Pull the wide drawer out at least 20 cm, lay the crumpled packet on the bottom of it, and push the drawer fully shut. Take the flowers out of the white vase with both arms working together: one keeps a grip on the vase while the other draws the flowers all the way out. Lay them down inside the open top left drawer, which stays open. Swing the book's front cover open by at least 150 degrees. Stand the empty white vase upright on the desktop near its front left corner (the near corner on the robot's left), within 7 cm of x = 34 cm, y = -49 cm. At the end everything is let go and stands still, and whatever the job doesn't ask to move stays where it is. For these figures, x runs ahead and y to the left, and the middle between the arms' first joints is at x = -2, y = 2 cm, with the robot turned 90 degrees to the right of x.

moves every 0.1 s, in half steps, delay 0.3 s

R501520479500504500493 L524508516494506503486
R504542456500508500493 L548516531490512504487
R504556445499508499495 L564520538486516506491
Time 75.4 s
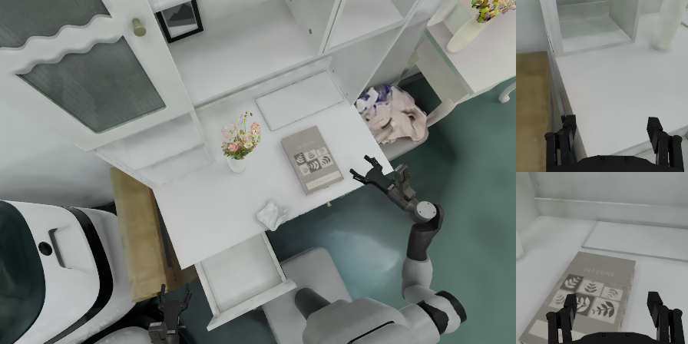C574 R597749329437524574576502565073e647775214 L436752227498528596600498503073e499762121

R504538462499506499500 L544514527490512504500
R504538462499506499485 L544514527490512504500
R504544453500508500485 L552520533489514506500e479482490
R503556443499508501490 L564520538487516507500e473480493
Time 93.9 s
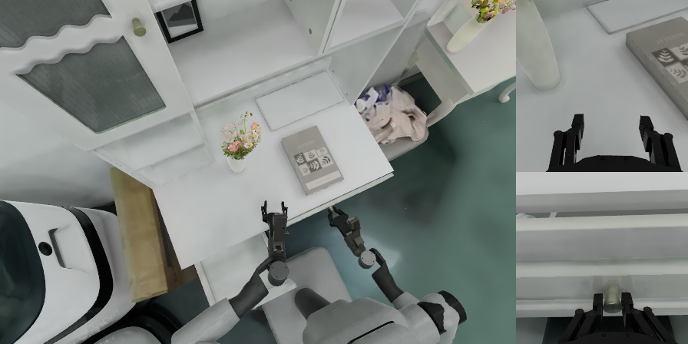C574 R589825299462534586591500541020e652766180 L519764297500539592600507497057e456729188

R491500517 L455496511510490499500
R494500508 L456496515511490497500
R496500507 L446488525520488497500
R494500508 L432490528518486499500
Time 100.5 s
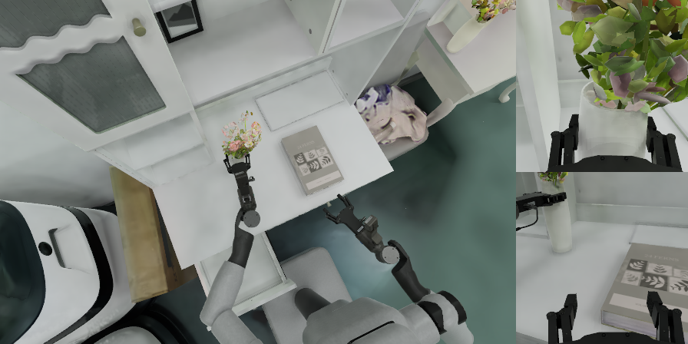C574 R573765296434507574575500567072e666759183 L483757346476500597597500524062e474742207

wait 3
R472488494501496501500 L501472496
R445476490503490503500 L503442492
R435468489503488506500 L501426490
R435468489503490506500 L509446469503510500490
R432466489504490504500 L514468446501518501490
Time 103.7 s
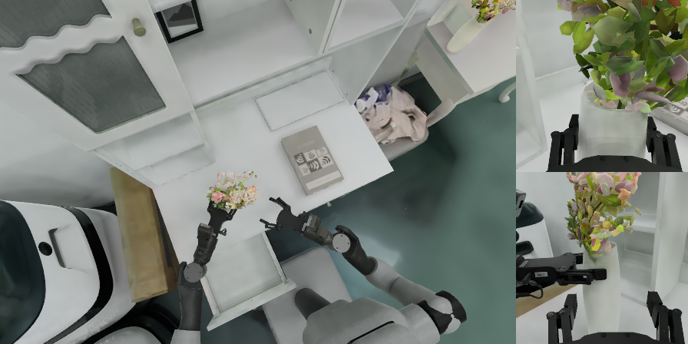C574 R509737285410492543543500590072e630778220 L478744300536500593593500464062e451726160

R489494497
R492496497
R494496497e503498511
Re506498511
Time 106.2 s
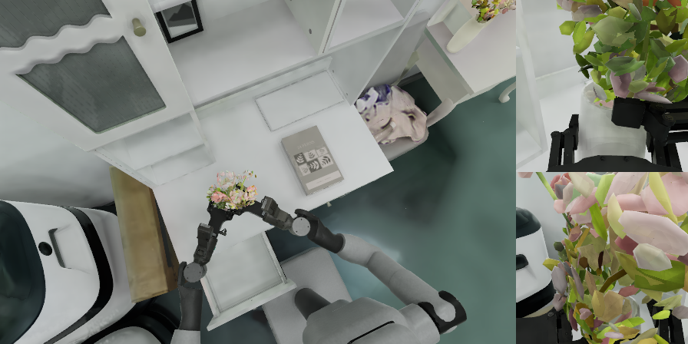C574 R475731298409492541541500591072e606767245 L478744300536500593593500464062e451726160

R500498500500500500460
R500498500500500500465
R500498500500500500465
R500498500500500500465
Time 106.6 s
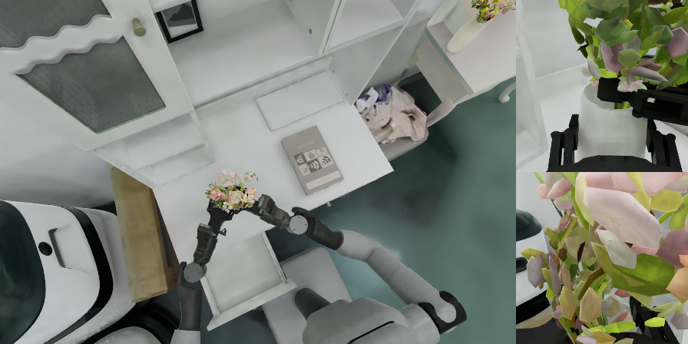C574 R474730298409491541541500591037e606765249 L478744300536500593593500464062e451726160

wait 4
R500458500
R500416500
R500384500
R500386500e476456544
R500388500e477448548
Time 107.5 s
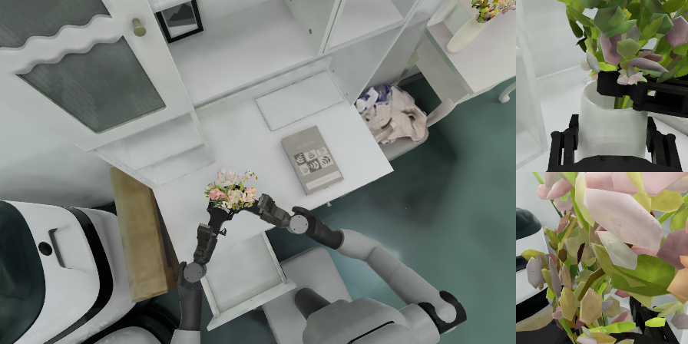C574 R474726298409493541541500591037e604763250 L478744300536500593593500464062e451726160

R500386497
R501390499
R501388499
R500388500e474430540
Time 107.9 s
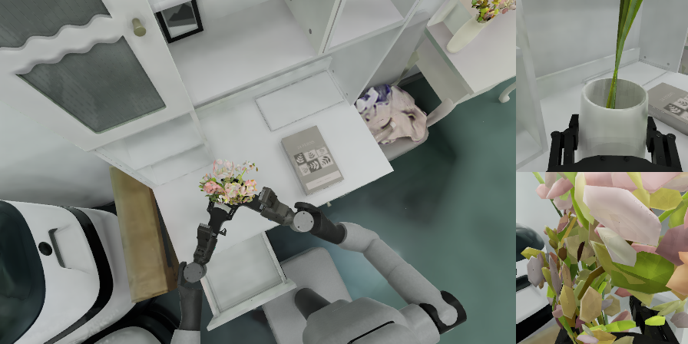C574 R474707298409492541541500591037e600756257 L478744300536500593593500464062e451726160

R499390501e480422542
R501432501
R501476501
hold
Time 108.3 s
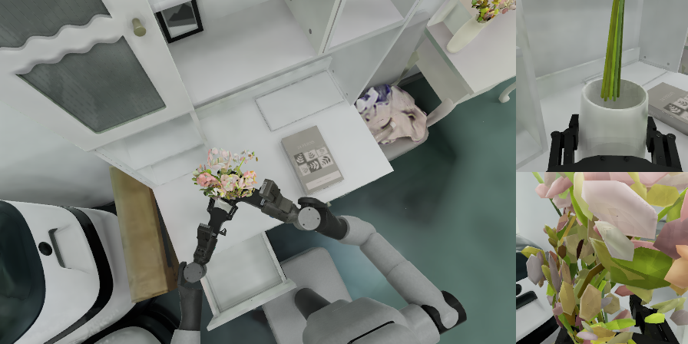C574 R474683298409492541541501591037e593744263 L478744300536500593593500464062e451726160

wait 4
L477504483500498500490
L453508465
L436512456500494500490
Re523480523 L435512455500494500490
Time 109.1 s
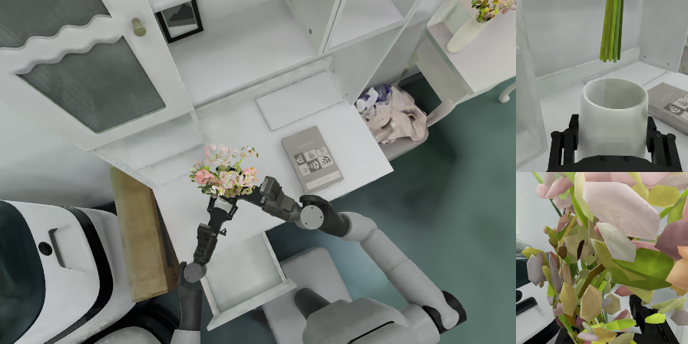C574 R474677298409491541541500591037e592739266 L478744300536500593593500464062e451726159

Re527474527 L438512455500494500490
R501500504 L436512456500494503490
R500530500500504500490 L439512456
R500562500499508501490 L441512457500496500490
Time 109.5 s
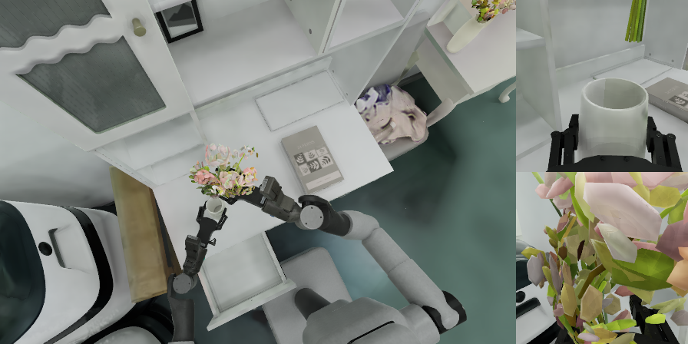C574 R474677298409491540540501591037e593738267 L467746291534499594594499466062e451722152

R499580499499510499490e534524503 L441512457
R500560500499506499490e533506513 L459510470499496501490
R500558500500506500490 L456510470
R501568501500510500490 L453508465500496500490
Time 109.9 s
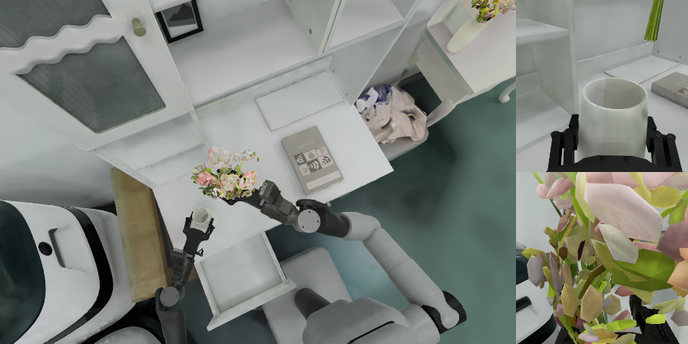C574 R474682298410490543544499590037e595740267 L457747283532499595595500468062e451719147

R500586500497510497490 L439512459500494500490
R501560501496506499490 L459510470
R503562503497508500490e523506506 L468516479
R504570504500510500490e524508504 L473520482500498500490
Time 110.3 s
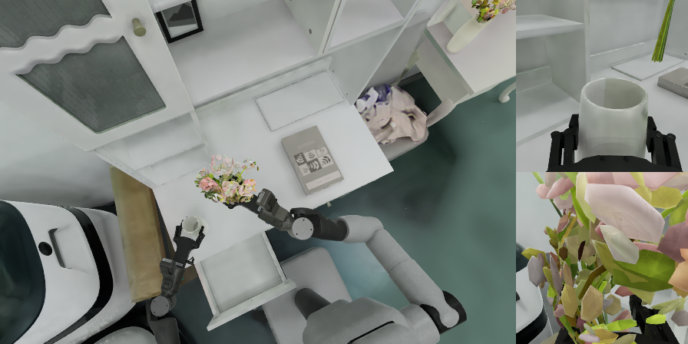C574 R473696298414490550550499587037e599745266 L447749276530499595595500470062e452716144

R501588501499508496490 L470526482
R503566506496508499490 L482520487
R504556507496508499490 L490514493
R503550506497506500490 L496510499
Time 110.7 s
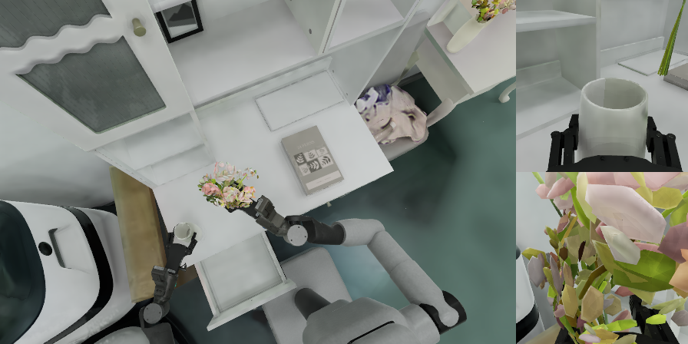C574 R473708298417490554555499584037e602749264 L441753271529499596596500471062e452716143

R501550501497504500490 L497510500
R503542503496506499490e510494510 L499508499
R503536506496504499490e510488513 L499506499
R504528507 L499506499
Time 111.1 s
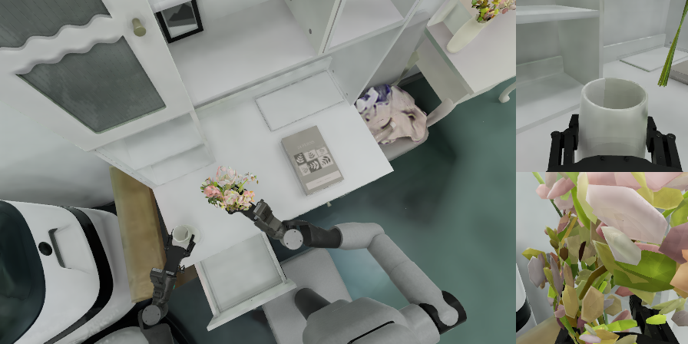C574 R473717298419490558558499581037e603753262 L439756270529500596596500471062e452717144

R507528510499504499490 L497504500
R506526508 L497504500
R504524507 Le503508494
R506522506497504500490 L499502499e503508494
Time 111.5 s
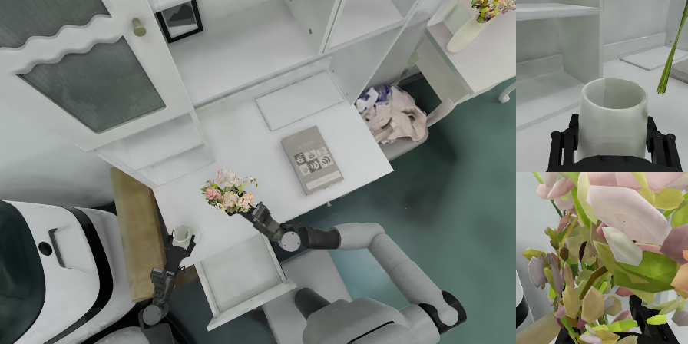C574 R473721298420490559560499580037e603753261 L439757270529500596596500471062e452717144

R506522506e507486516 L497502500
R503522506e510482518
R507516510
R508514511
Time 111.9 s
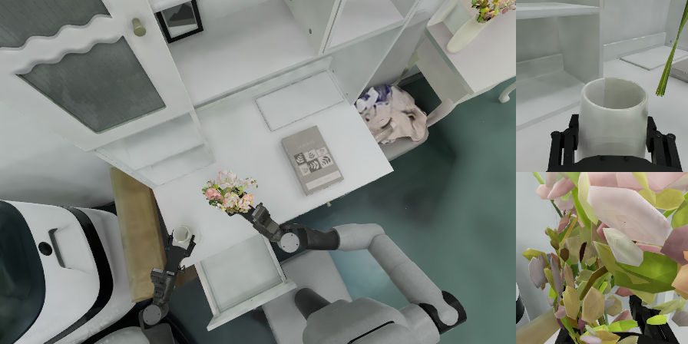C574 R473724298421490561561499579037e603753261 L439757269529500596596500471062e452719144

R508512511
R507512510
R507512510
R504506507
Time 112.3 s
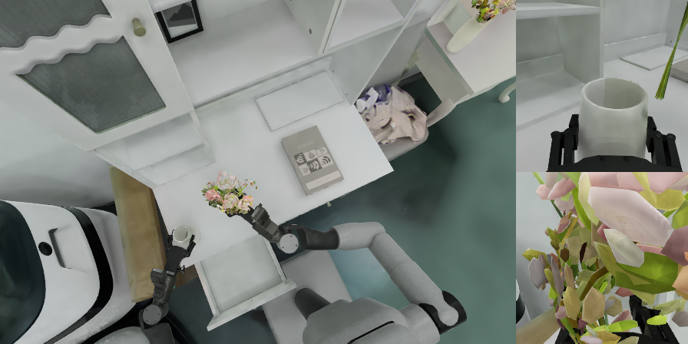C574 R473725298421490560561499579037e604752262 L439757270529499596596500471062e452719144

R503504506
R503502503
hold
hold
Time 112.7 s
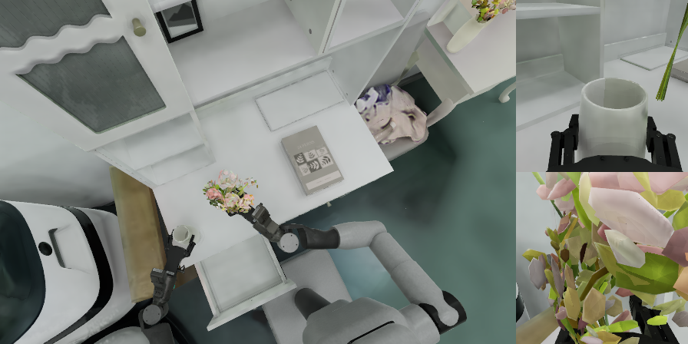C574 R474726298421491561561499579037e604752263 L439757270529499596596500471062e452719144

hold
hold
L500502500500498500514
L500502500500498500511
L501502499500500500510
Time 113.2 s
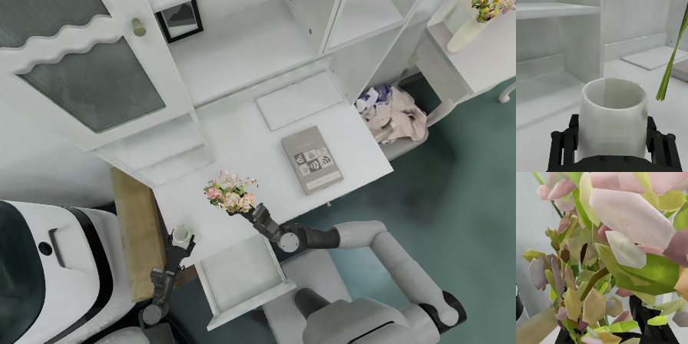C574 R474726299422491561562500579037e604751263 L439757270529499596596500471062e452719144

hold
hold
hold
hold
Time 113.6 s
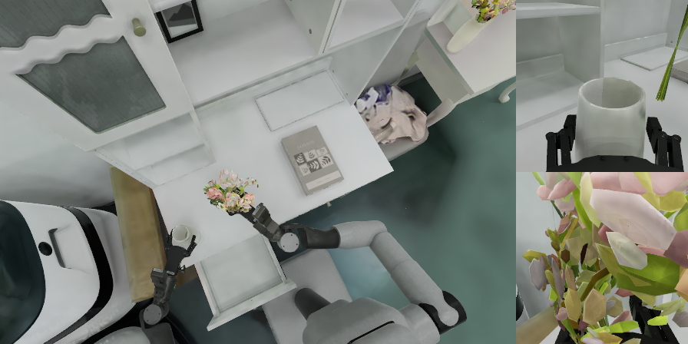C574 R474726299422491561562500579036e605751263 L439758270528499596596500472071e452719144

L500452500
L500406500
L517388511
L540404520501502501500
L562444526501506501500
L565476528501506501500
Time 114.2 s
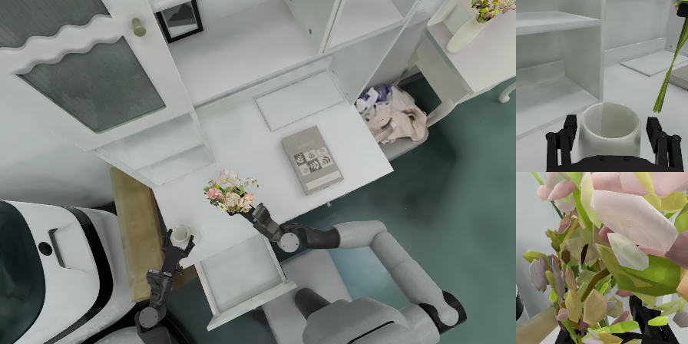C574 R474726299422491561562500579036e605751263 L439747270528500596596499472071e452714141

L571496531501506499500
L548494523
L549496521501506499500
L557496528
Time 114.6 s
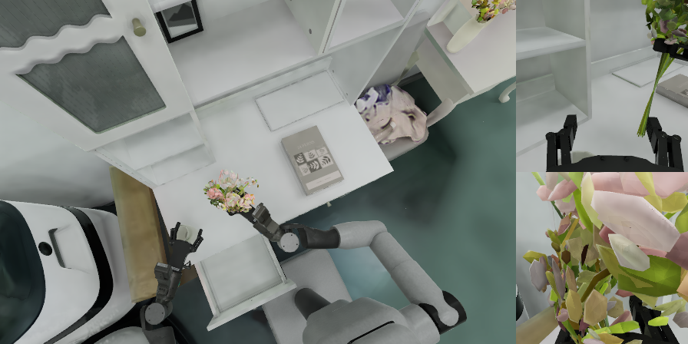C574 R474726299422491561562500579036e605751263 L450738275530500595595500470071e453711139

L572494533500506500500
L549494521
L542492528501504499500
L548496543
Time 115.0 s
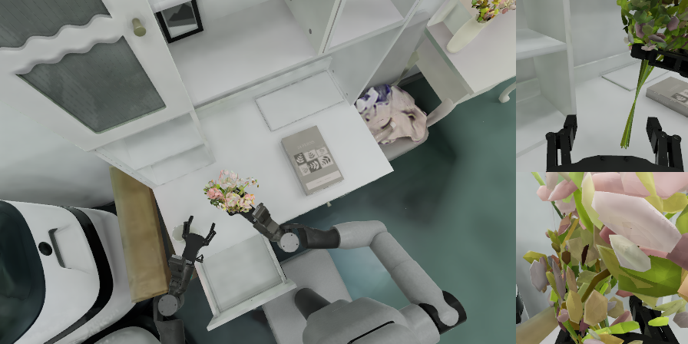C574 R474726299422491561562500579036e605751263 L461739280532500595595500468071e452714141

L554492543503504500500
L542492542e501548533
L530494544e503550534
L523498540
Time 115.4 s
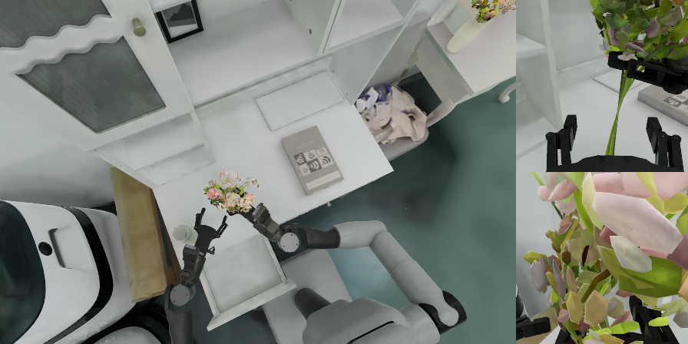C574 R474726299422491561562500579036e605751263 L470739286534500594594500466071e452718146

L513498527500502497500
L508494523
L506494523
L508494523
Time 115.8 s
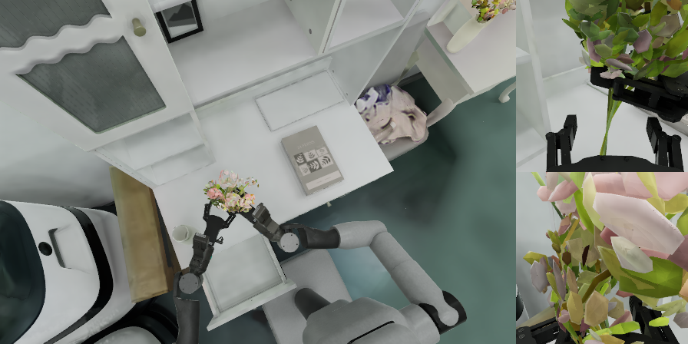C574 R474726299422491561562500579036e605751263 L476739294536500593593500464071e452726152

L507496518
L506498514
L504498513
L504498513
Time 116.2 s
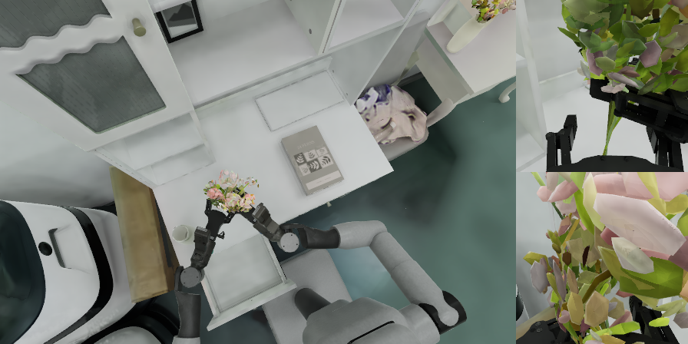C574 R474726299422491561562500579036e605751263 L478738298536500593593499464071e452729155

L504498513
L504500513
L503498508
L501498504500500500460
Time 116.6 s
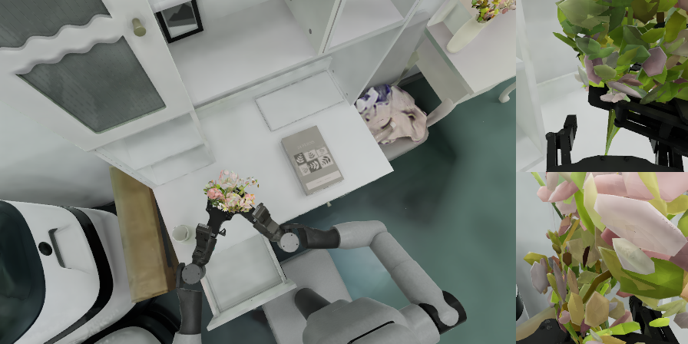C574 R474726299422491561562500579036e605751263 L478738300536500593593499464071e452730157

L500498503500500500460
L500500503500500500460
L504498501500500500460
L503498500500500500463
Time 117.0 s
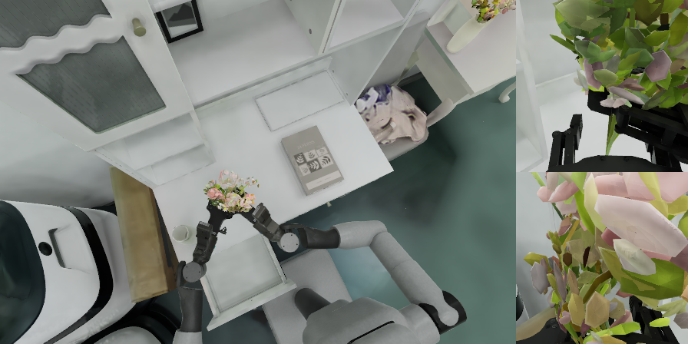C574 R474726299422491561562500579036e605751263 L479738301536500593593499464051e452731159

L503498500501500501463
L503498500501500501463
hold
hold
